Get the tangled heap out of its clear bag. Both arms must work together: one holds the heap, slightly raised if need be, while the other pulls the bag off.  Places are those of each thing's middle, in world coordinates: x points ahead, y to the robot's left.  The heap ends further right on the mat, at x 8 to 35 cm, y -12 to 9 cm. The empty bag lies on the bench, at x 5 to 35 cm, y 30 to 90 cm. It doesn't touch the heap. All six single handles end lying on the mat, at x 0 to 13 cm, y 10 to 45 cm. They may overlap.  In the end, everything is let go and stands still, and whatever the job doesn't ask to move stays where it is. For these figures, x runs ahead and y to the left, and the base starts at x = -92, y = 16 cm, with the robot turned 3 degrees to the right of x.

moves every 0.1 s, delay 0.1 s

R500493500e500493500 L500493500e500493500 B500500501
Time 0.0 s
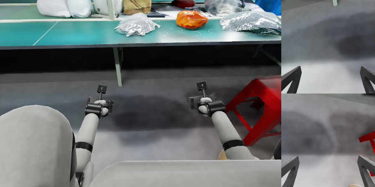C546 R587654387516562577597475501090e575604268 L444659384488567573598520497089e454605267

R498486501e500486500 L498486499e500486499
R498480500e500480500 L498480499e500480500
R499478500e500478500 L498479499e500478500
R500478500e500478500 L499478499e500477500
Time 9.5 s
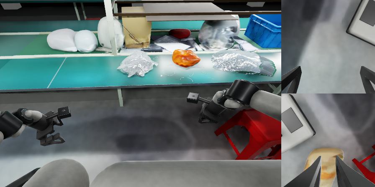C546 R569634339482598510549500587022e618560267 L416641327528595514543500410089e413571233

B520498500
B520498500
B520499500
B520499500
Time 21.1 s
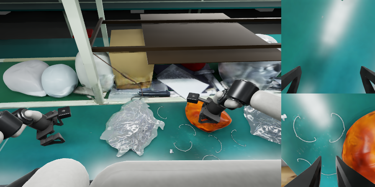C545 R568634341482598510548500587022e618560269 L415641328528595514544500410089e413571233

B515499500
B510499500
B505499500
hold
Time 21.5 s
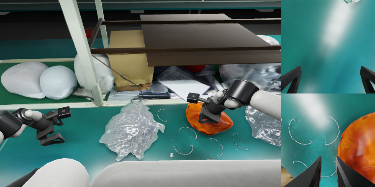C546 R567633336482598510550500586022e615559263 L413641327528595513542500409089e409570233

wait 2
R495503494500498501500
R490507487501496501500
R480516473501492501500
R473525461499489502500
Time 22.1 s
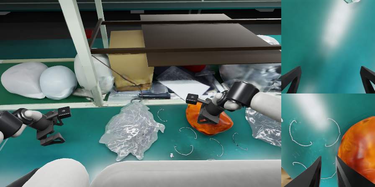C546 R564634334481597512547498588022e615560262 L413641327528595513542500409089e409570233

R467531452499486503500e501499491
R466531451501485502500e499499493
R474532463501489501500
R483531481502492501500
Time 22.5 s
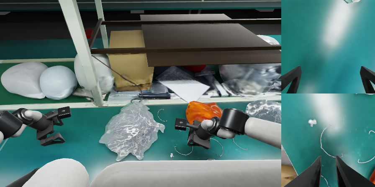C546 R552646316476597506531502595022e615561259 L413641327528595513542500409089e409570233

R492527492501497501500
R494522491
R497510498e497501504
R498503500e499496505
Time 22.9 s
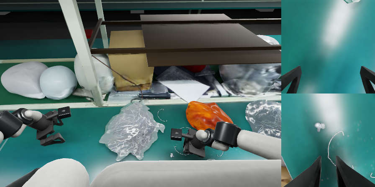C546 R548656312475597506525500597022e613566257 L413641327528595513542500409089e409570233

R498498501
R500497505
R500498502
R500499501
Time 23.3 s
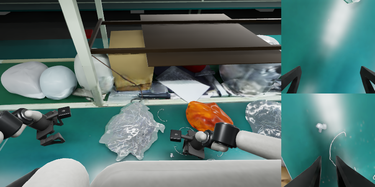C546 R548657311475597506525500597022e613566258 L413641327528595513542500409089e409570233

hold
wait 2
R500506501500500500493
R499512502500500500493
R499517502
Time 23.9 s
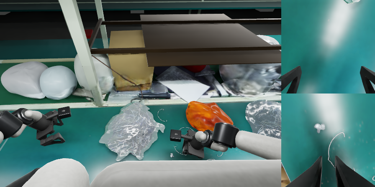C546 R548658312475597507525500597017e612567258 L413641327528595513542500409089e409570233

R498519499
R499516497
R498512497
R498507499
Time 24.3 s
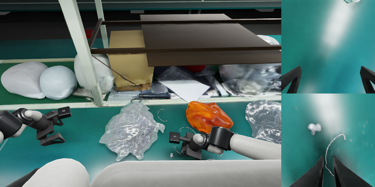C546 R548665313475597507525499597015e610570258 L413641327528595513542500409089e409570233

R499505498
R499503498
R500503498
R499502498
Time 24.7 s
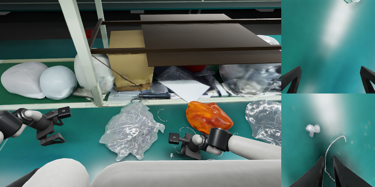C546 R548667313475597507525499597015e610572258 L413641327528595513542500409089e409570233

R500501498
R499500498
R500500497
R500500497
R500500497
R500500498
R500500498
R500500498
hold
hold
hold
R500501499
R500502499
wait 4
R501501500500500499485
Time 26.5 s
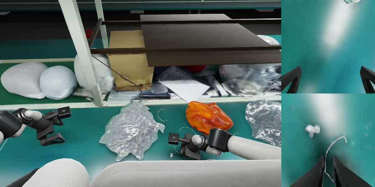C546 R548667313475597507525499597015e609572258 L413641327528595513542500409089e409570233

R501501500499500499485
R500501497
R499501496
R499501497
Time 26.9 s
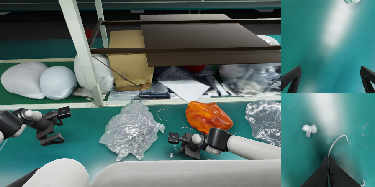C546 R548667315476597508524498597001e609572258 L413641327528595513542500409089e409570233

R499501497
R499501497
R499501497
R499492497
R500483496
R499474498
R502471505
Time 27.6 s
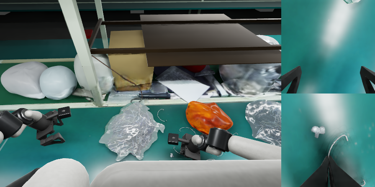C546 R547665312475597505525501597001e610571258 L413641327528595513542500409089e409570233

R503480507
R502489506
R503495504
R502495504
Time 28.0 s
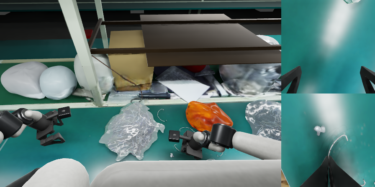C546 R547660312475597506524501597001e612568259 L413641327528595513542500409089e409570233

R502495504
R502495505
R501496504
R500497502
R500498501
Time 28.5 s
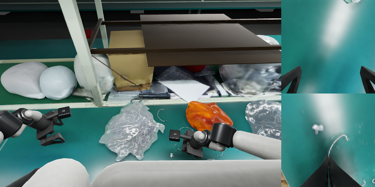C546 R547659313475597506525500597001e612568259 L413641327528595513542500409089e409570233

R500498501
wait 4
R494498495
R488496490
R473495480
R464495476501499501499
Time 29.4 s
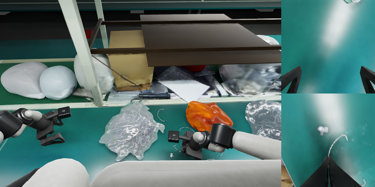C546 R545658310476597506525500597001e611569259 L413641327528595513542500409089e409570233

R448496472501498502499e482522506
R443497473501498501499e474529510
R437497481502498501499
R436497491503499501499
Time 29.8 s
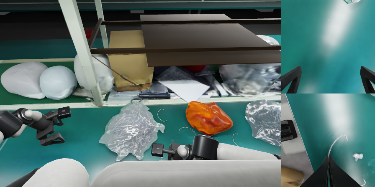C546 R526657297476597503522502597001e603578261 L413641327528595513542500409089e409570233

R434499489502498502499
R431500486501498503499
R433501491501499502499
R432501496501498501499
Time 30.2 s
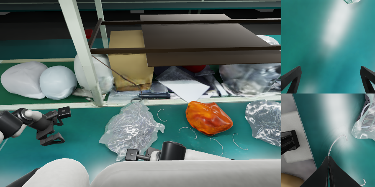C546 R503658293476597505520500598001e586592265 L413641327528595513542500409089e409570233

R444508501e451515512
R457515504
R478518501
R489514501
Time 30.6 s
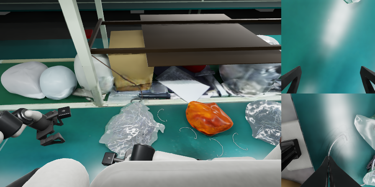C546 R484663292476597504518500598001e569598269 L413641327528595513542500409089e409570233

R495505502501500502522
R497501503501500501522
R497499502501500501516
R498499501
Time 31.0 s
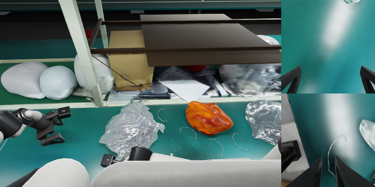C546 R483666292475597504518500598021e567599268 L413641327528595513542500409089e409570233

R498499501
R498499501
R498499501
hold
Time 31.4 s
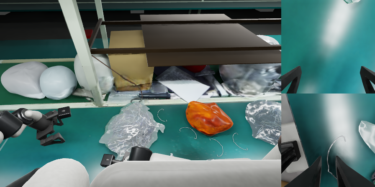C546 R482666293474597505518500598021e567599268 L413641327528595513542500409089e409570233

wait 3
R501491500
R501482500
R518478502500502500500
R535481505500504499500
R558490505499507497500
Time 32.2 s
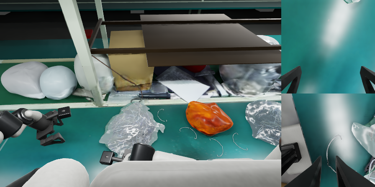C546 R484659293472596506520500598021e571598267 L413641327528595513542500409089e409570233

R568494506499508497500
R571495504499508498500
R569496500499507499500
R568496500498507499500e552461484
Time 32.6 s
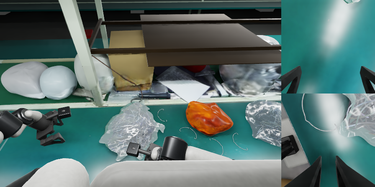C546 R509655298474596510531498595021e590591262 L413641327528595513542500409089e409570233

R568495500498508498500e549455486
R569494502499508498500
R568492506500508498500
R567495497497507499500
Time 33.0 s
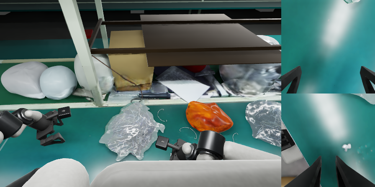C546 R535652301476596513542498591021e609574255 L413641327528595513542500409089e409570233

R566495496497507499500e528429499
R568494499498507498500e520424505
R572492505499508497500
R573489512501508497500
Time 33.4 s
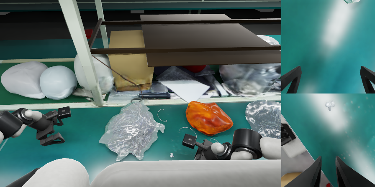C546 R559651300475596513551502586021e619550253 L413641327528595513542500409089e409570233

R569490506499508498500
R554503502498506498500
R539515503499504498500
R514518501
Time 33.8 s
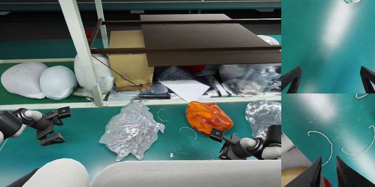C546 R584650304481597516559498581021e620534253 L413641327528595513542500409089e409570233

R500517496
R495509497
R497502499
hold
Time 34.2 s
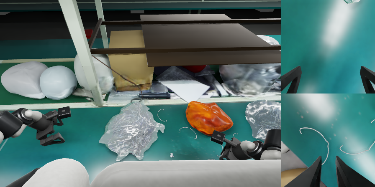C546 R586656304481597516560499580021e620538253 L413641327528595513542500409089e409570233

hold
hold
hold
hold
hold
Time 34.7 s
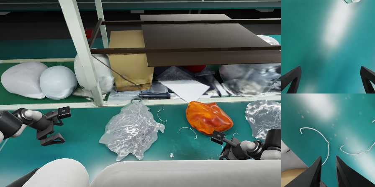C546 R586656304480597515560499580021e620538253 L413641327528595513542500409089e409570233

R499506500500500501494
R499514500500501501494
R499520500
R496521498
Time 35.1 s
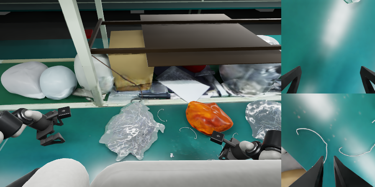C546 R586659304480597516560499580016e620541253 L413641327528595513542500409089e409570233

R497517498
R499514498
R500510498
R500507498
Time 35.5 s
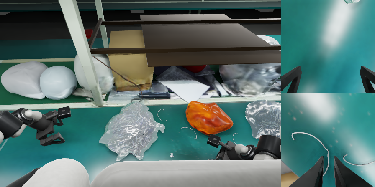C546 R585665305479596516560500580016e620548253 L413641327528595513542500409089e409570233

R500506497
R501505498
R501504498499500500484
R501503498499500500484
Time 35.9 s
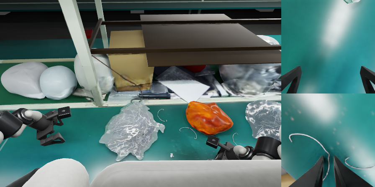C546 R585667305479596516560500580010e619550252 L413641327528595513542500409089e409570233

R500503497
R500502496
R500493496
R500484496
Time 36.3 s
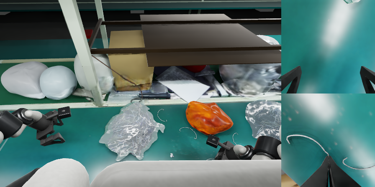C546 R585667305479596516560500580000e619549253 L413641327528595513542500409089e409570233

R501476497
R504473501
R504482503
R503493501
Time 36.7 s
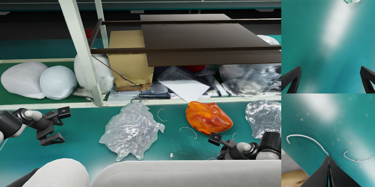C546 R585660304478596515560501580000e620543253 L413641327528595513542500409089e409570233

R502499499
R501499499
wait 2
R493499499501499500500
R484499500502497500500
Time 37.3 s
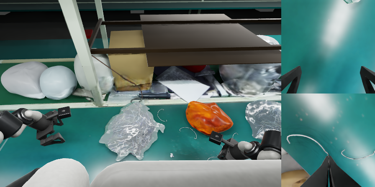C546 R585659304479597515560500580000e620542253 L413641327528595513542500409089e409570233

R467498499503495499500
R455498500504494499500
R440499498504493501500
R436500499505492501500
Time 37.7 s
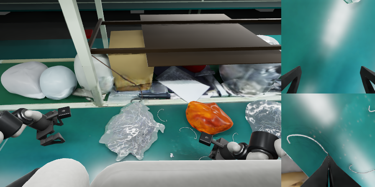C546 R573658305480596518554495584000e619548253 L413641327528595513542500409089e409570233

R431499499505492501500
R431498498505493501500e481544508
R431497499505494501500e476543513
R434494507506493500500
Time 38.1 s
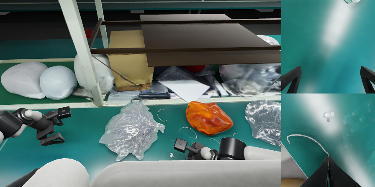C546 R547659301478595520545492589000e613566254 L413641327528595513542500409089e409570233

R436492515509493500500
R433495506507493500500
R433497503506492500500
R434495507508490500500
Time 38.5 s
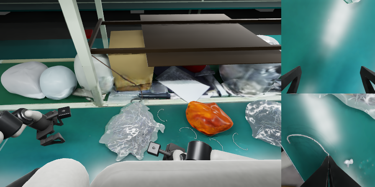C546 R522659302477594525536484592000e600582259 L413641327528595513542500409089e409570233

R447501510507492500500
R460511508505495500500
R480514505503498500500e480513499
R492512503e490509494
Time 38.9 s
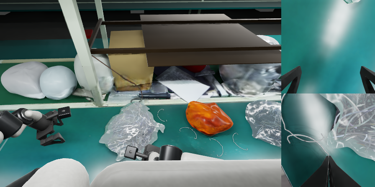C546 R504661304475592529527478594000e587591265 L413641327528595513542500409089e409570233

R496507497499500501522
R499504499499500500522
R498499501500500500517
hold
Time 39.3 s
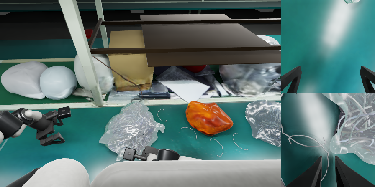C546 R502664304475592530526477594021e585594263 L413641327528595513542500409089e409570233

hold
hold
hold
hold
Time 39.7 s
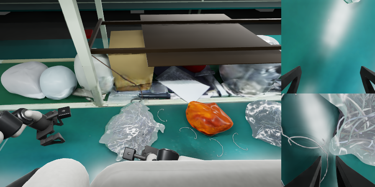C546 R502664304475592530526476594022e585594263 L413641327528595513542500409089e409570233

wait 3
R501490500
R501480500
R517470504499503502500
R537468509497506503500
R554473524496510503500
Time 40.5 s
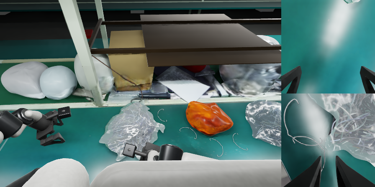C546 R504656305472591530530478593022e588591263 L413641327528595513542500409089e409570233

R556478533495512503500
R541486547495512504500
R526495552494510505500
R513500561495508505500e492494528
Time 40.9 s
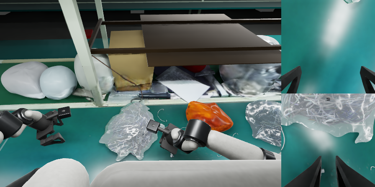C546 R524649321473592528546486588022e599584263 L413641327528595513542500409089e409570233

R507497570498508505500e485495535
R501493574498509505500
R497491572497511506500
R492499558497509506500
